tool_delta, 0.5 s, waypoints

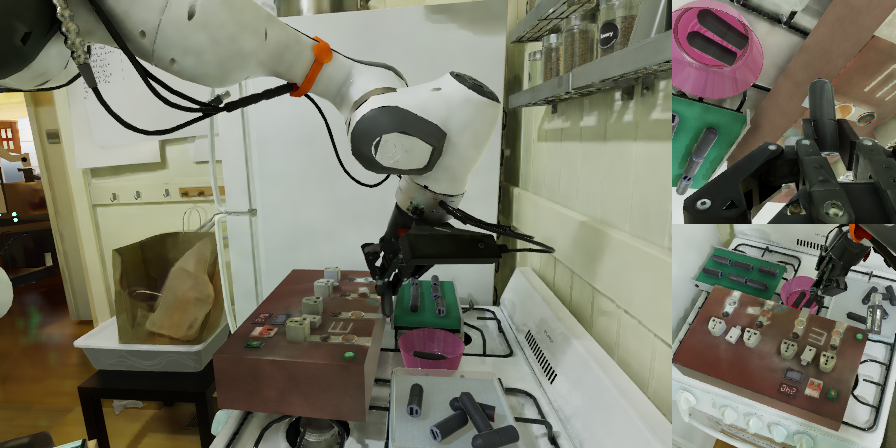R 77 240 637, -26 87 42, -94 -13 -31, 21. Camera 420, -1 20 98, 100 4 0

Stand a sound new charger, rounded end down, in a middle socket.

R468540526505457483479
